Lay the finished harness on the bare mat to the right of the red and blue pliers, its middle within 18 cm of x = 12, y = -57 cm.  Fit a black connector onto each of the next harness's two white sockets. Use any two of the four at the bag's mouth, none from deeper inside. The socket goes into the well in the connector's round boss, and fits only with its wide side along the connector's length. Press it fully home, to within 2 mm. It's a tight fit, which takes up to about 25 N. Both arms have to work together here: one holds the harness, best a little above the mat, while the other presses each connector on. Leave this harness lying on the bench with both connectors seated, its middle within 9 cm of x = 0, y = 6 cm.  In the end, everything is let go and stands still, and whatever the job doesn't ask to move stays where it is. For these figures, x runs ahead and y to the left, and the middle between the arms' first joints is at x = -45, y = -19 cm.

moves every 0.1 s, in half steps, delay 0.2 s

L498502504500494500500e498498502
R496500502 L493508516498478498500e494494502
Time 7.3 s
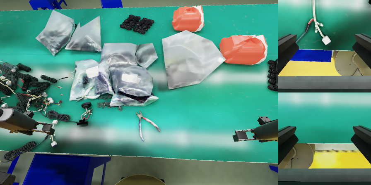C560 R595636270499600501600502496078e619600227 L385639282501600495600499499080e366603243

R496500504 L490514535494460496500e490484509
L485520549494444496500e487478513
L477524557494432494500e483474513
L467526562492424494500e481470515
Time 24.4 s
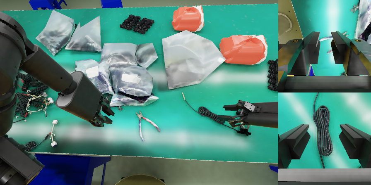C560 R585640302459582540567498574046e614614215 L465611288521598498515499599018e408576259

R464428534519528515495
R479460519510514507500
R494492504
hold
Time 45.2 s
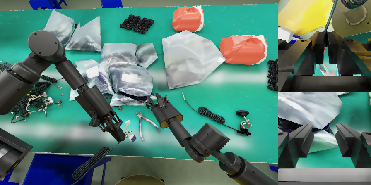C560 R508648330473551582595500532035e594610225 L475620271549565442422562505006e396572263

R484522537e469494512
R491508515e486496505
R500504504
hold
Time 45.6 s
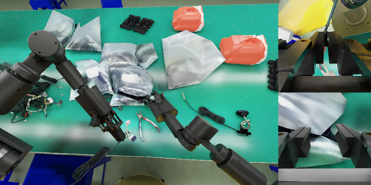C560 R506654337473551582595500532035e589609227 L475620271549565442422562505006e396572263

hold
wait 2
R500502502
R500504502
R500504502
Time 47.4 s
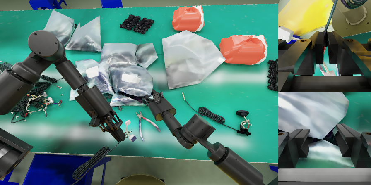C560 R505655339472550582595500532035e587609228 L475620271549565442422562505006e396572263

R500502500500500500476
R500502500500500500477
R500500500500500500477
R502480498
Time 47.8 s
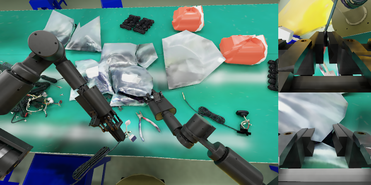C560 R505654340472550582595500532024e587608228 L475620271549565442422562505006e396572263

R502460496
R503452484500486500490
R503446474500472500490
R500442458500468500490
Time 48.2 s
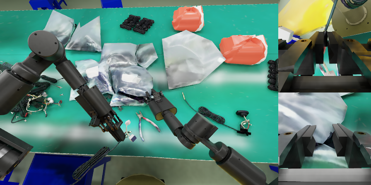C560 R505650338471550581594500534024e590607229 L475620271549565442422562505006e396572263

R493442444500466500490
R496468466498480502490
R504492496
hold
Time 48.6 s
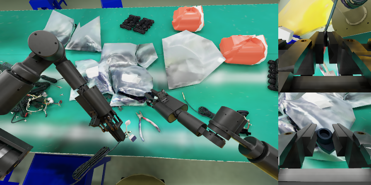C560 R504638329453550573584500554024e606598233 L475620271549565442422562505006e396572263

hold
hold
R490494495506494496490e500498502
R463484482521478487490e502486508
R432476462539460478490e509472516
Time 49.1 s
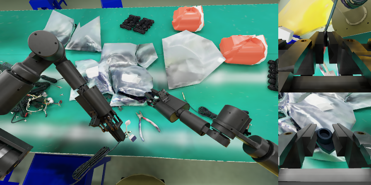C560 R503637328451550572583500556024e608596234 L475620271549565442422562505006e396572263

R416474437550444471490e513460519
R413486407554434467490e517452521
R426500392552434469490e515448521
R446514387546440471490e515452519
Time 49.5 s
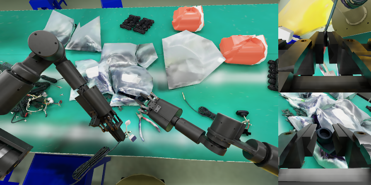C560 R489634318436539566556466575024e610590236 L475620271549565442422562505006e396572263

R469518404537452478490e511460513
R487514441521470487490e506476508
R497506480508488496490e502490504
R498500496
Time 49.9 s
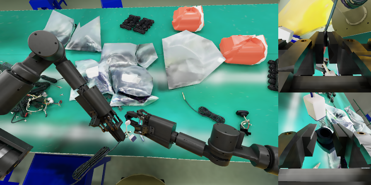C560 R478636296419535547515435574024e613581240 L475620271549565442422562505006e396572263

hold
hold
hold
R504494498502502500490
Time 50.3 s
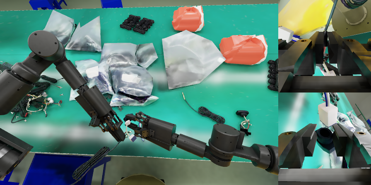C560 R477636294418535545512433573024e614580240 L475620271549565442422562505006e396572263

R506488496504502502490
R506488496
R506488496504502502490
R502488494
R500492492
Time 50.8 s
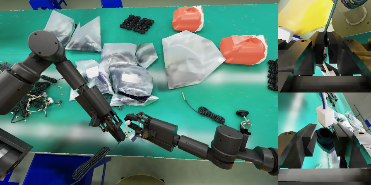C560 R479633294418533547513431572024e615582239 L475620271549565442422562505006e396572263

R500492492
R500490492
R500492494
R500496496
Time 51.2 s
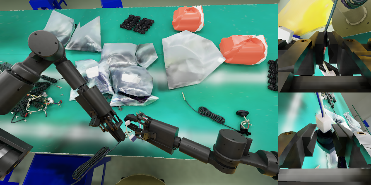C560 R479631292418532547514431571024e616583238 L475620271549565442422562505006e396572263

R500496496
R500494494
R500494494
R500496496
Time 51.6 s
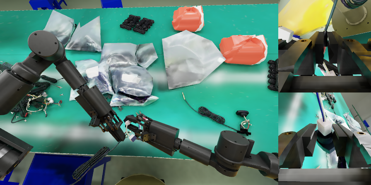C560 R478630291418532547514431571024e617583237 L475620271549565442422563505006e396572263

R498494494
R498490492
R497488490
R497488490
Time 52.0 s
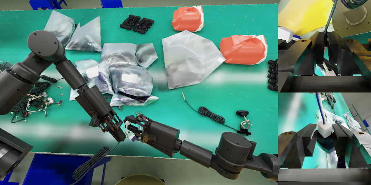C560 R479629290418533548514431571024e617583237 L475620271549565442422563505006e396572263

R495488490
R497488490
R495488488
R495486486
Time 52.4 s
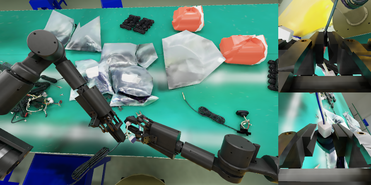C560 R479628289419533549514430570024e618583237 L475619270549564441423564506006e396572263

R495486486
R493486486 L500504504
R491484486 L498504504
R491482484 L498504504
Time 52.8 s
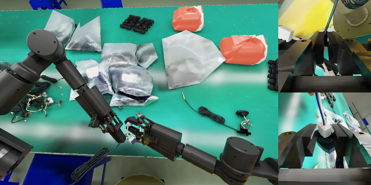C560 R480627288420534550514430570024e618583237 L475618269549564441424565507006e396572263

R493486488 L498504504
R494492494 L498504504
R494492492 L498506506
R494494492 L498506506
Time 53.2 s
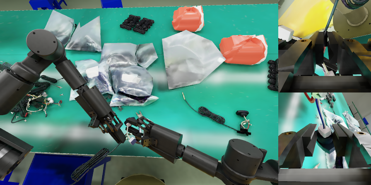C560 R480626287421535550514430570024e618582237 L475618269549564441424565507006e396572263

R494494494 L498504504
R494492494 L498504504
R494492492 L498506506
R494494492 L498506506
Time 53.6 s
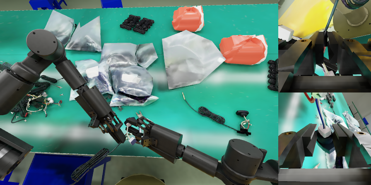C560 R480626287421535550514430570024e618582237 L475618269549564441424565507006e396572263

R494492494 L498504504
R494492494 L498504504
R494494492 L498504506
R494492492 L498506506
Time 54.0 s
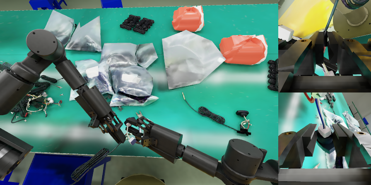C560 R480626287421535550514430570024e618582237 L475618269549564441424565507006e396572263

R494492494 L498506504
R494494492 L498504504
R494494492 L498504506
R494492494 L498506506
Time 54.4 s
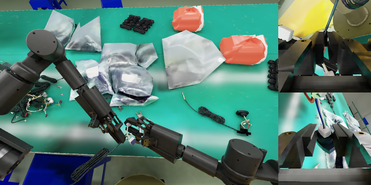C560 R480626287421535550514430570024e618582237 L475618269549564441424565507006e396572263

R494492494 L498506504
R494494492 L498504504
R494494492 L498504506
R494492494 L498506506
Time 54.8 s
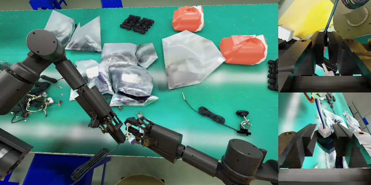C560 R480626287421535550514430570024e618582237 L475618269549564441424565507006e396572263

R494492494 L498506504
R494494492 L498504504
R494494492 L498504506
R494492494 L500506506
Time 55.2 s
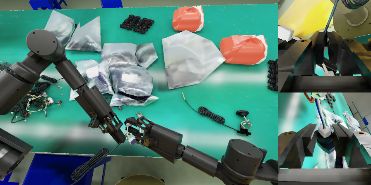C560 R480626287421534550514430570024e618582237 L475618269549564441424565507006e396572263

R494502502 L498506504
R497510510 L498504504
R497512512 L498504504
R497512512 L498504504
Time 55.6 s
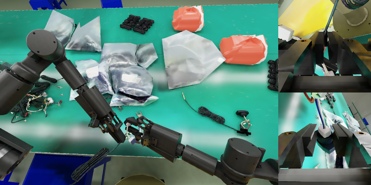C560 R479626287420534549514430570024e618582237 L475618270549564441423564506006e396572263

R498506506500498500514
R498500500500498500512
R500500498500500500511
hold
